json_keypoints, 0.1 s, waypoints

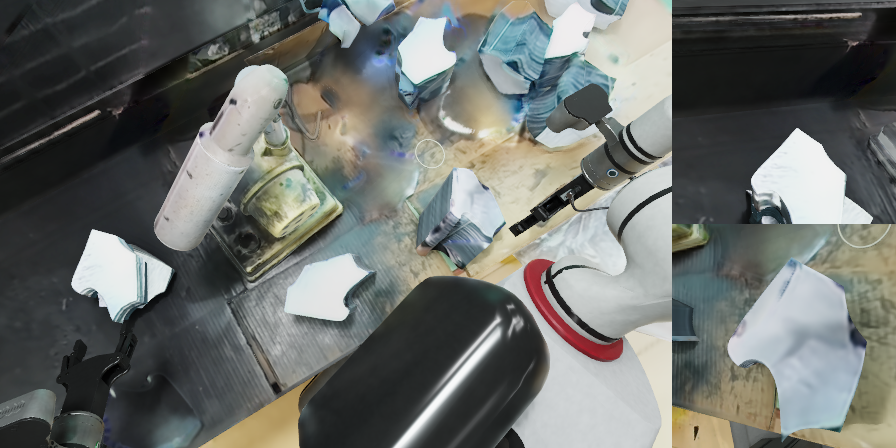R 34 -335 132, 7 44 -90, -16 -88 -44, 61. L 374 252 195, 61 -35 -71, -46 -89 4, 62. Camera 149 5 893, 14 -15 -98, -73 -69 0
{"right": {"points": [25.9, -387.3, 239.9, 40.7, -298.9, 150.3, 27.7, -370.8, 114.3]}, "left": {"points": [300.9, 294.0, 280.1, 355.4, 215.5, 196.7, 393.0, 288.2, 193.1]}}

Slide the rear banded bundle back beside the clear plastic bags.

{"right": {"points": [30.0, -353.2, 232.1, 53.3, -273.2, 136.3, 31.8, -346.6, 105.4]}, "left": {"points": [300.9, 293.1, 279.4, 355.2, 214.8, 195.6, 393.1, 287.9, 192.4]}}
